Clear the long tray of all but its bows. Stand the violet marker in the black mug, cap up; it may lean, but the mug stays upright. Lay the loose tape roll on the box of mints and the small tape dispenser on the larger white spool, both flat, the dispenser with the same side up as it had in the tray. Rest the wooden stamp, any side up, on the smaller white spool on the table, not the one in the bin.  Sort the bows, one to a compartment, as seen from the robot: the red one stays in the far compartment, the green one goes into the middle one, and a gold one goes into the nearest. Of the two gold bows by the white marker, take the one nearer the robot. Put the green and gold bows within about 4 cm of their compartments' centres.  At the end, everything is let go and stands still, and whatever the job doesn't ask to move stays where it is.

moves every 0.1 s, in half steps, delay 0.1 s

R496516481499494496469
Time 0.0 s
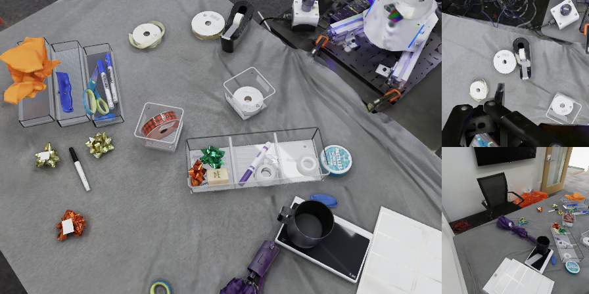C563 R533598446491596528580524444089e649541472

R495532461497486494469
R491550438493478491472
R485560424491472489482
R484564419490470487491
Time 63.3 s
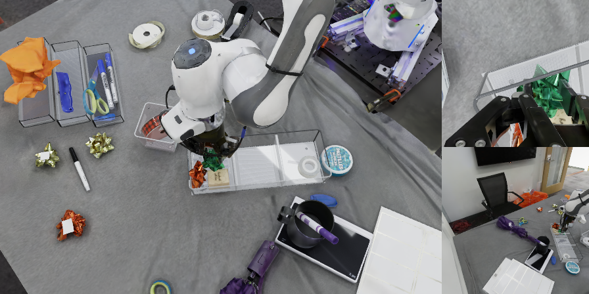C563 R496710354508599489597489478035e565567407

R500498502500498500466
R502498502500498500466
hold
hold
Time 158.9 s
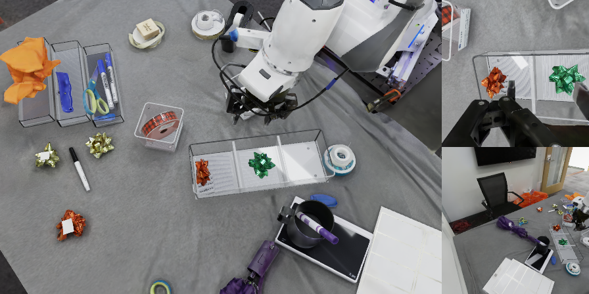C563 R512677361475597496597525506068e598540416

R393506499518466502500
R393506499516466502500
R393508499516464502500
R396508497516466500500
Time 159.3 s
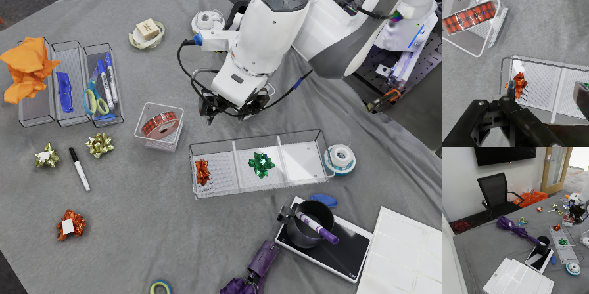C563 R497676362474596498593526525068e592544412

R393508499516466500500
R392508497516466500500
R392508497516466500500
R392508497516466500500
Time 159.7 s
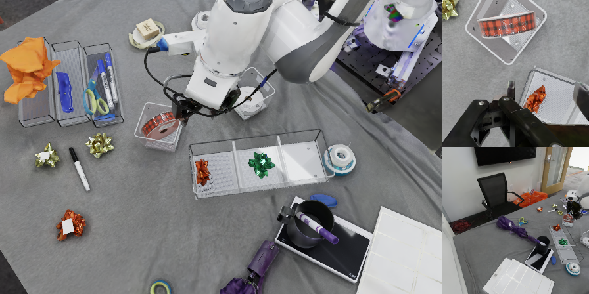C563 R483676363473596499587525543068e585549410

R390508496516464500500
R392508497516466500500
R390508496516466500500
R390510496518464500500
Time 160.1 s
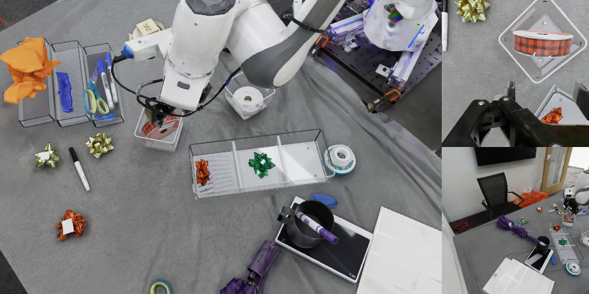C563 R469676364472596501578522559068e577554408

R391510499518464500500
R389512500518464500500
R385514502520464500500
R391514503518466500500
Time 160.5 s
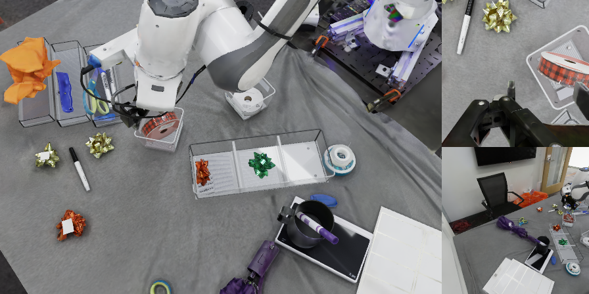C563 R455676364471596502566518573068e569562407

R393526501520464500500
R393538501522460501500
R409540501520466500500
R419550500518468500500
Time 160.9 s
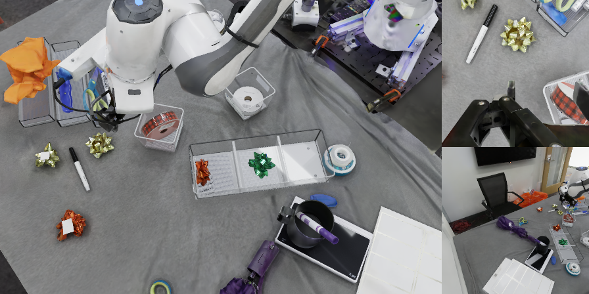C563 R443679365470595503551513585068e561571407

R432552500516472500500
R439550501516474500500
R447546502514478502500
R458534501512484501500
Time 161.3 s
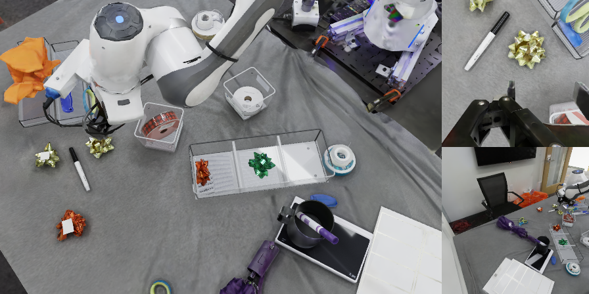C563 R435686365470595505539508592068e556580407

R468528502510486501500
R474524501510488501500
R477522503508490499500
R479522503508492499500
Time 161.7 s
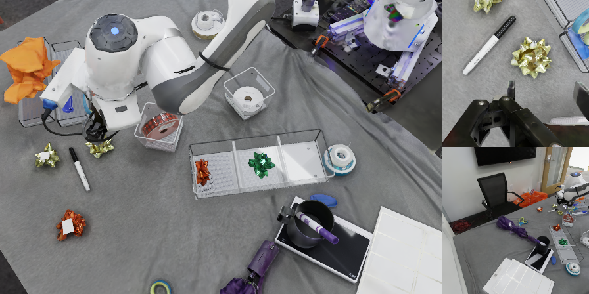C563 R432690364469595505533506594068e553585407

R479522505508492499500
R479522505508492501500
R481522506508492501500
R485516504508496501500
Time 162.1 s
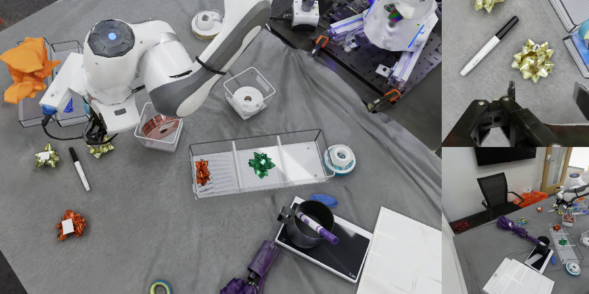C563 R431692364469595505529504596068e552588407

R487510504506498501500
R490506503
R491504505
R491504505
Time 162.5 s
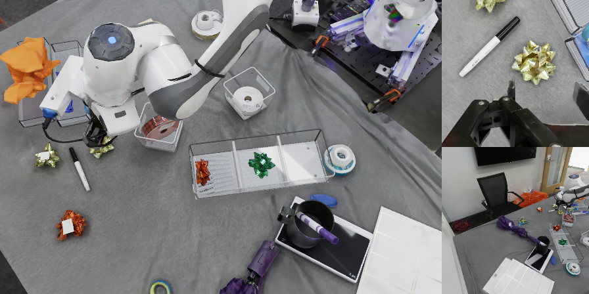C563 R430693364469595506528504596068e551590407

R491504505
R493506505
R496504503
R498504502
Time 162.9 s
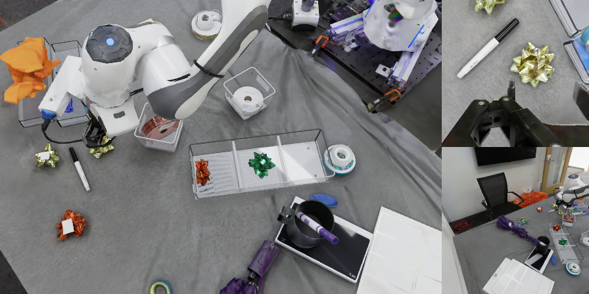C563 R429693365469595507527502596068e551591407

hold
hold
hold
hold
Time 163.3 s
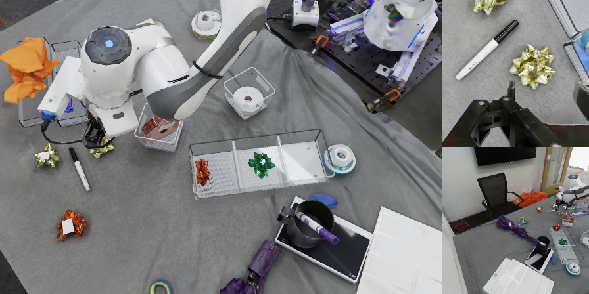C563 R429694365469595507528502596068e551591407

hold
hold
R492520499500496500500
R484540496502494500500
